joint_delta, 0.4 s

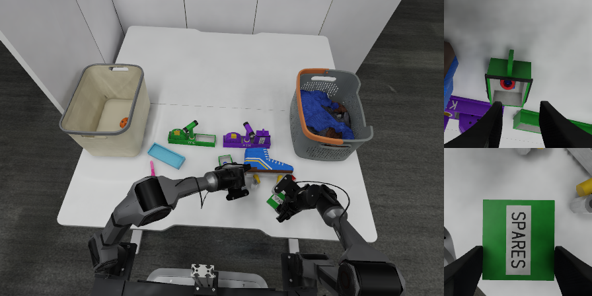R joints 2 70 -28 15 41 -57, 201 -256 97, 20 22 -96, 75 -66 0, 64. L joints -59 126 -93 36 57 80, 322 -43 86, 50 10 -86, -32 94 -7, 32. Camera -98 -29 973, 51 1 -86, 5 -100 2

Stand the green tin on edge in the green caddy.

R500500500500500500489 L461548471556520500498
